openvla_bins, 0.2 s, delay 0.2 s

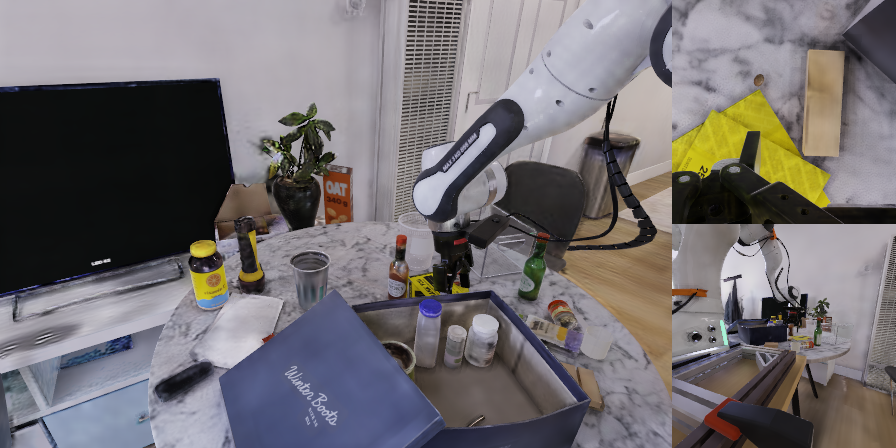R 279 166 852, 19 95 24, -65 31 -69, 88. Camera 577, 0 -90 -43

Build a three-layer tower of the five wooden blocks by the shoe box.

129 132 129 128 127 128 255
